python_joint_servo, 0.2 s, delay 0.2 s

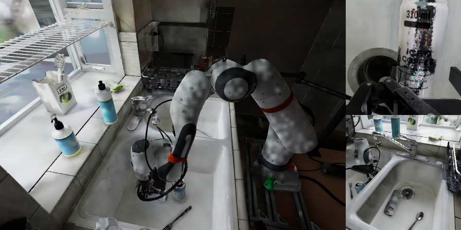R joints 4 42 14 -116 -22 156 31, 543 202 -218, -1 1 -100, -6 100 1, 74. Camera 308 615 666, 19 -74 -64, -97 -25 0
arm.servo_j([0.075, 0.726, 0.244, -2.022, -0.378, 2.729, 0.538])
arm.gripper.move(0.074)

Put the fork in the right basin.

arm.servo_j([0.014, 0.534, 0.426, -2.195, -0.394, 2.579, 0.182])
arm.gripper.move(0.044)
